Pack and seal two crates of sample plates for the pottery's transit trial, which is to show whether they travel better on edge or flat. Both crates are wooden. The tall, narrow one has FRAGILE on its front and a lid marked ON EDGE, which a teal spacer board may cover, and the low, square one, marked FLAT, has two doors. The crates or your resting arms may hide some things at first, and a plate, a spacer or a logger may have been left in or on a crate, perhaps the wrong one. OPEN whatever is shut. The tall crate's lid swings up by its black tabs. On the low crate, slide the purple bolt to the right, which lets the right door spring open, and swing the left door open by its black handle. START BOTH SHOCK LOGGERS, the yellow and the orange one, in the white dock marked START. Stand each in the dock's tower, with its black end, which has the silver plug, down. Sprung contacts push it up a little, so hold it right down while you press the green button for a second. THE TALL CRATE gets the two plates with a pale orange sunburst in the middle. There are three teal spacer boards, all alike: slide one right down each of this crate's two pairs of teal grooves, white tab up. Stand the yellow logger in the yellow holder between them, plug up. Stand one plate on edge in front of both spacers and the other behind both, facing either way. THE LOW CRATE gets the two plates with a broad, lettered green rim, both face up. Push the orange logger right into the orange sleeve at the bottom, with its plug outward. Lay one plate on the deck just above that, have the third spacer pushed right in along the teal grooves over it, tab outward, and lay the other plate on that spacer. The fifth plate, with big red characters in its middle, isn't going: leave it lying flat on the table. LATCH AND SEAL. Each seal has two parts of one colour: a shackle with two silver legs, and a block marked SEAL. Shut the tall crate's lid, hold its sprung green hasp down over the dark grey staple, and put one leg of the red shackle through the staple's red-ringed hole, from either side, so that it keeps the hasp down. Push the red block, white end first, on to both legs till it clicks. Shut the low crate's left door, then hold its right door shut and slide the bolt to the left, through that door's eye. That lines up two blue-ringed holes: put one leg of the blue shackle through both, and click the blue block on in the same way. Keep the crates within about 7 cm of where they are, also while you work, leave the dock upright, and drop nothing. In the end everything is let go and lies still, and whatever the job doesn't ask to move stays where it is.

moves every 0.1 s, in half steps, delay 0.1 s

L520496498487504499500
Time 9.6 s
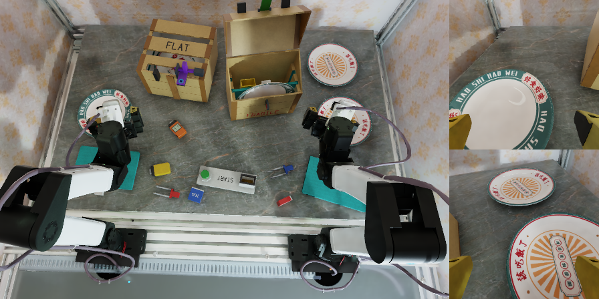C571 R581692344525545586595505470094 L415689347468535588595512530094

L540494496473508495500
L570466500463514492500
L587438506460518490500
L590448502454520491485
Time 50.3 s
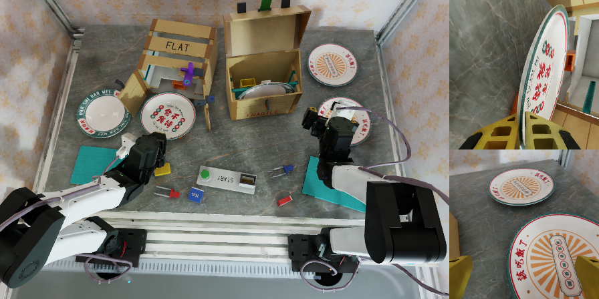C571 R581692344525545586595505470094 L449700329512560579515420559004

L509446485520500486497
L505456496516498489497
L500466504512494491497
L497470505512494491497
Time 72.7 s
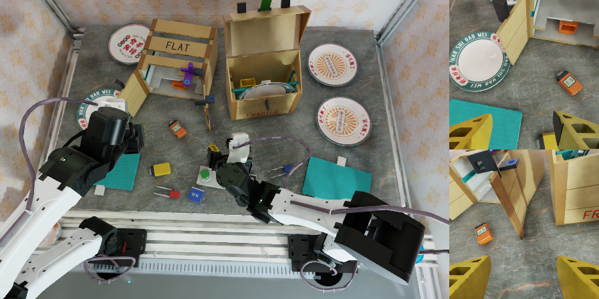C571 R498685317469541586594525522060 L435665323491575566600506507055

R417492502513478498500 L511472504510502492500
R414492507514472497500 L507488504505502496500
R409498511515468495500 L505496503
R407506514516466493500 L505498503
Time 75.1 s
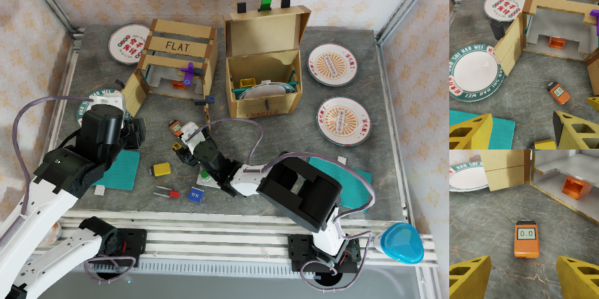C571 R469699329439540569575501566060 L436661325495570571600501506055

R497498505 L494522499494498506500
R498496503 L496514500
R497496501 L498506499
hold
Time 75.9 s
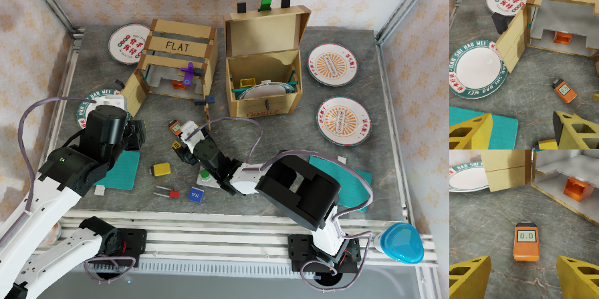C571 R468699330438540568574501567060 L436663325492572569600504508055

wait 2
R496518507
R492530514
R492530514
R493524515
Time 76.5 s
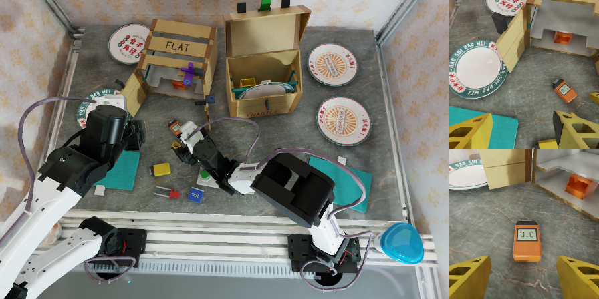C571 R467703330439540568575500567060 L436663325492572569600504508055

R491512515
R490508517
R492510514502500501500
R494508510
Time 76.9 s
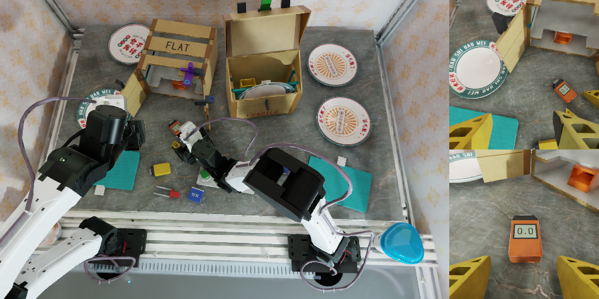C571 R466707332439540568575501566060 L436663325492572569600504508055

R491504511
R490502513
R489502514
R493504512
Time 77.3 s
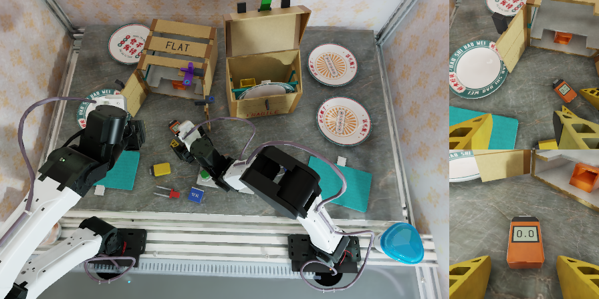C571 R465708334439540569575500566060 L436663325492572569600504508055

R496504507
R499504502
R501504503
hold
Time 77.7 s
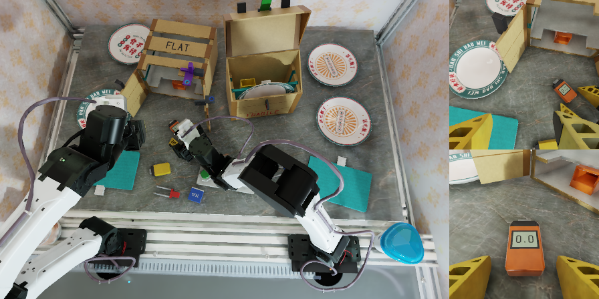C571 R464708335439539569575501566060 L436663325492572569600504508055

hold
R500504500
R501504498
R501504498
R501506498
R501504498
R501504498
R501504498
R501504498
R501504498
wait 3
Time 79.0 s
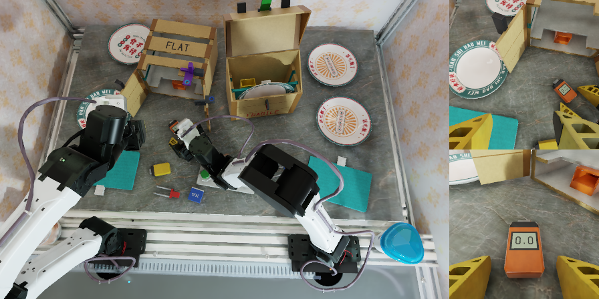C571 R464708335439539569575500566060 L436663325492572569600504508055

hold
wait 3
R500510500
R501520498
R501520498498500499460
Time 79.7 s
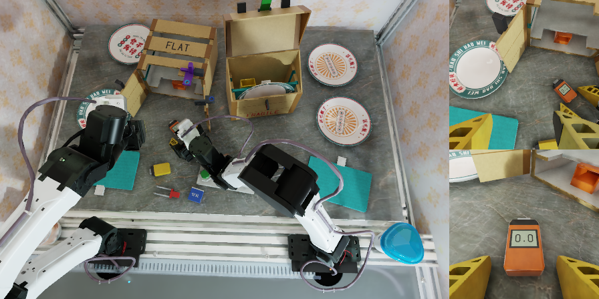C571 R464709335439540568575500566060 L436663325492572569600504508055

R501512498500500500460
R504512498498500499460
R504512498499500497468
R504512498499500497468
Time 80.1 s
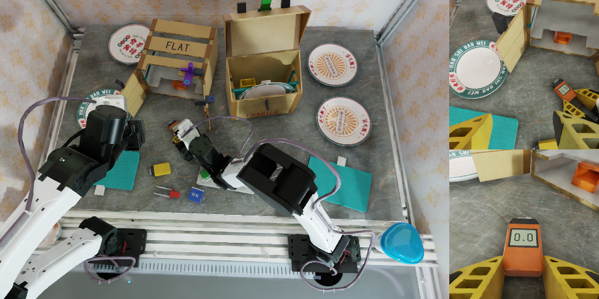C571 R464709335439540569575500566033 L436663325492572569600504508055

R504514498498500499468
R510484492496500495490
R516456484495500492490
R518450483493500491490
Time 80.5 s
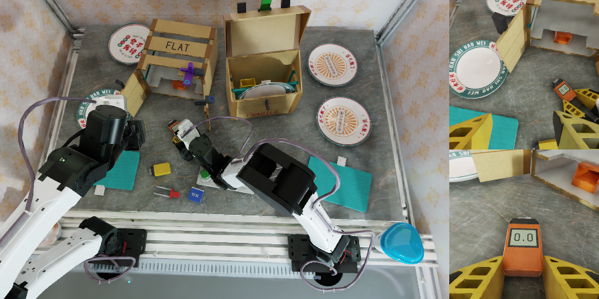C571 R464709335439540568575500567033 L436663325492572569600504508055

R521444457496492484490
R521438433502482480490
R517442429505480480490
R518438420509472477490
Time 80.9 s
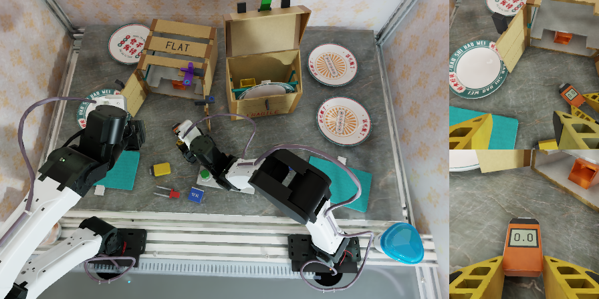C571 R468706331442548565573495569033 L436663325492572569600504508055

R521438415510466476490
R524448428509472477490
R530446431510468476490
R534448427510464471490
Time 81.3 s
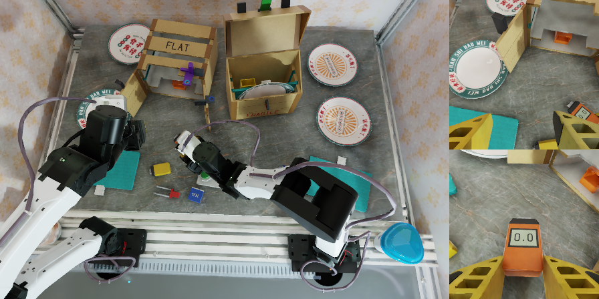C571 R471700321440554559562485577033 L436663325492572569600504508055

R547452418509460466490
R549450418510456464490
R553450431509456461490
R560454443510458460490
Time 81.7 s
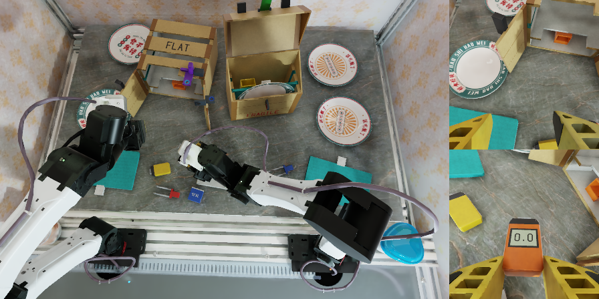C571 R477694312439561551544473586033 L436663325492572569600504508055

R561456448510458460490
R558452451509456461490
R558450458510458464490
R557444464511458467490
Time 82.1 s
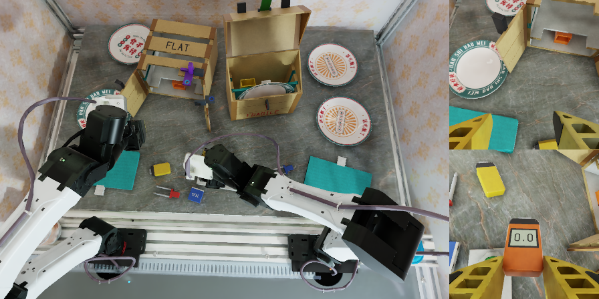C571 R485689304445573540516462591033 L436663325492572569600504508055

R553444466512458468490 L525516494499508495500
R551448470511460469490 L549532485498516487500
R540456475509468477490 L553534485498516485500
R539460477508470479490 L565526485501520479491
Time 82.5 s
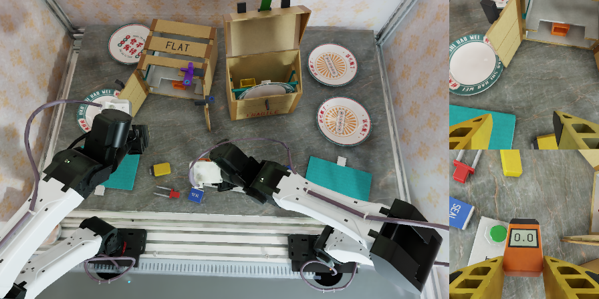C571 R491685301451580535495458590033 L438668322495575566600504503055

R538458479507472481490 L575516487503524476491
R537454480509472482490 L583518482501528475495
R539450486510474483490 L584526481498530476477
R542452488512474479490 L584530481497530477477
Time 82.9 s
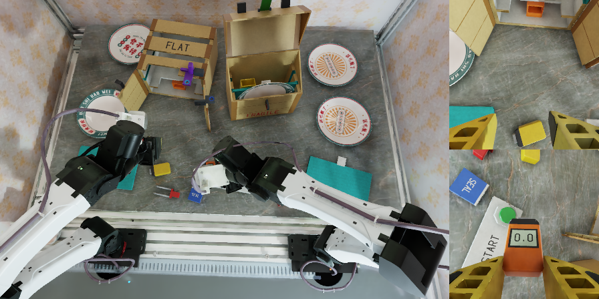C571 R496684299457585530478458588033 L448675318509577563599497490042

R546454490513476478490 L585534479495530478487
R536458491511482486490 L567518489499522483500
R539460493512482484490 L570520488497522482482
R541460494513480482490 L575522484498524480482
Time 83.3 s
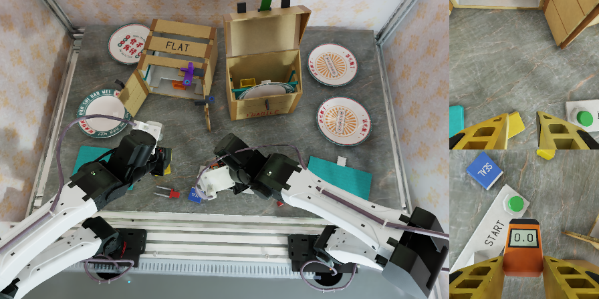C571 R499682298462588527463459583033 L457681313522579557597490477020

R543456495514480480490 L581530478496528479492
R544460496514478476490 L585534474495532478496
R547466496514478473490 L588530474496534476500
R547472496512478472490 L590526475497534477500
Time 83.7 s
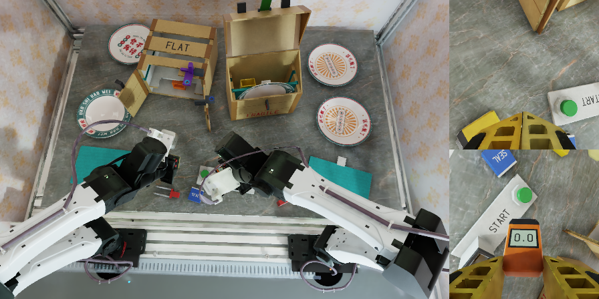C571 R503680297468591526450460577033 L466688308533580549592484465000

R546476493511476469490 L589528472496536479500
R546476490510472468490 L590532470496536479500
R542478488509474470490 L582530472498534480500
R543484486510470464490 L570532472498532485500
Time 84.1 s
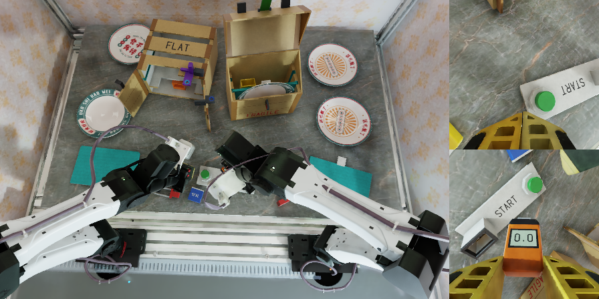C571 R506678297475593526436464568033 L476696302545581538584476452000

R545488483512466461490 L562530474497528486500
R539490486511474467490 L550516483500522488500
R540486487511472467490 L537502492502514489500
R543482491513470463490 L528490500503510490500
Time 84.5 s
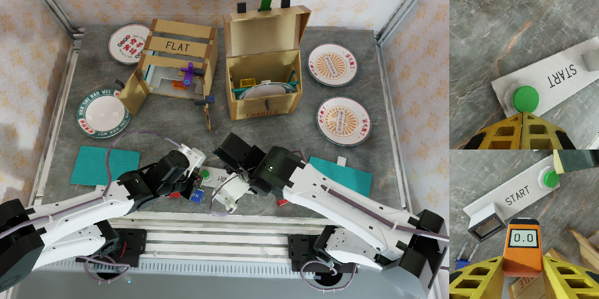C571 R509677296484595527423471557033 L482702298550581530578471445000

R544480489513466459490 L522490502504508493500
R546482486515462455490 L520492502504508493500
R548484487513462454490 L520492502504506493500
R549486488514462453490 L515494502503506495500
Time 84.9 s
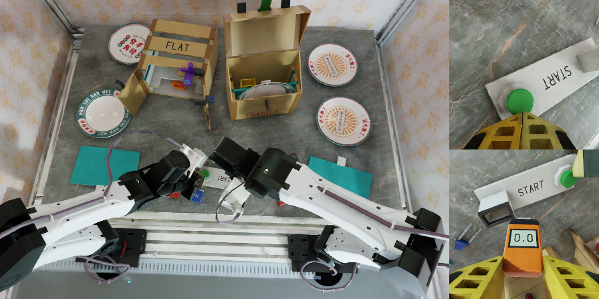C571 R512677295493595531411480542033 L483702298552580529577470443000

R546492486513464454490 L513494501502504497500
R541496483514466457490 L508494502
R537496485511474467490 L505496503
R534500490508484475490 L503490507
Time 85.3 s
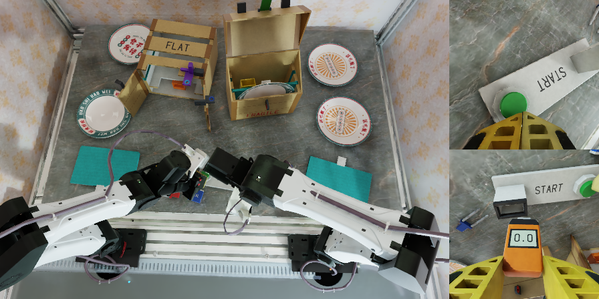C571 R514677293502593535403493525033 L485701297554579528575469441000

R532504494504492481490 L504486509503498499500
R527510493504494486490 L502482513
R523514493503496488490 L501478514504496498500
R517516494503496490490 L500476516
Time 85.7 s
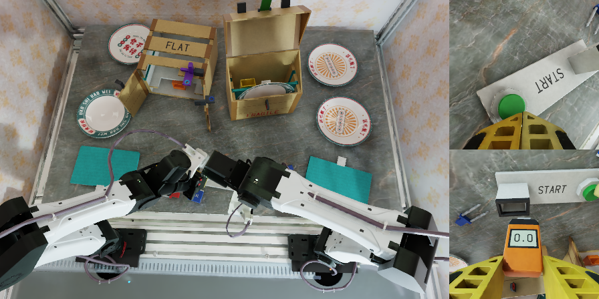C571 R514678293504593537402496521033 L485701298555578528574469441000

R516510496504496493490 L498480511
R516506496504496493490 L498482511
R517502494504496493490 L495484509
R519500495504498493490 L493486508
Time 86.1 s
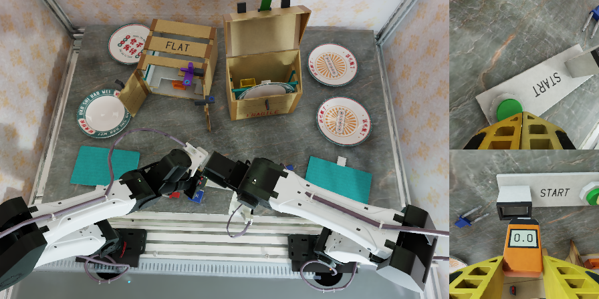C571 R514679293505593537402497520033 L486700298556578529574469440000

R520502493504498493490 L494488506
R520502493504498493490 L494486506
R517498494504498493490 L494488506
R511492497 L494490506
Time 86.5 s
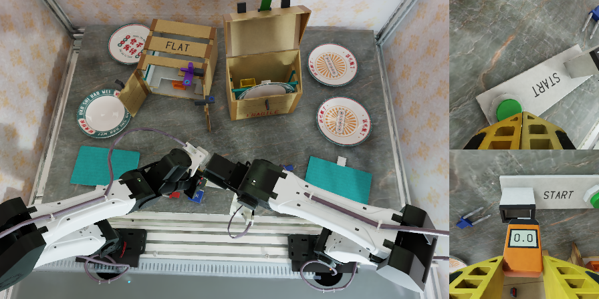C571 R515681293506593537402499519033 L486699298556578529574469440000

R509488501 L494496506
R507490500 L495502501
R508494498 L496502502
R507498497
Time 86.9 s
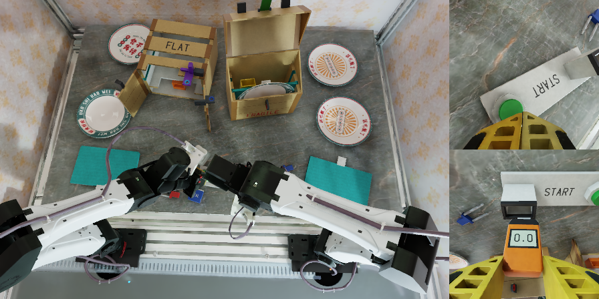C571 R515679293506592539402499519033 L486698299555578529575469441000

R507502497
R505502496
R505502496
R504502498
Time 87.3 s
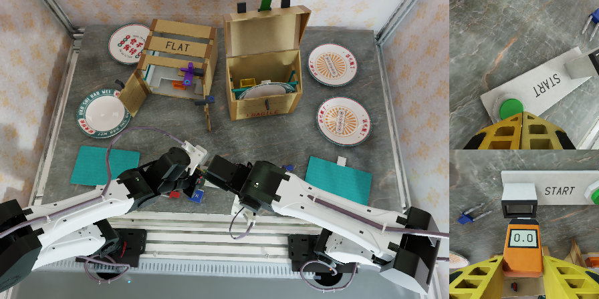C571 R516679293506592539402499519033 L485698299555578529575469441000

hold
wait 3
R502508501
R502512504498502499490
R503516507
